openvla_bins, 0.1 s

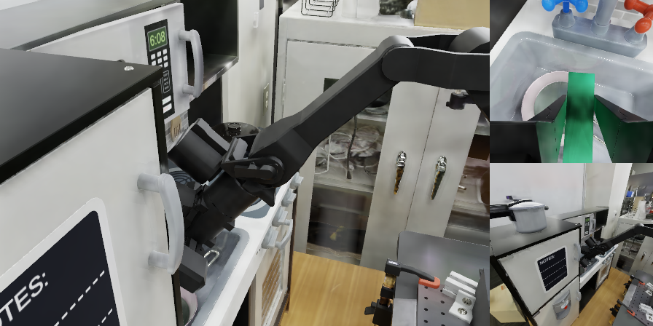R -121 143 663, -65 63 41, 4 -51 86, 25. Camera 477, 0 -87 -50

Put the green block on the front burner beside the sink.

137 115 138 129 132 133 0
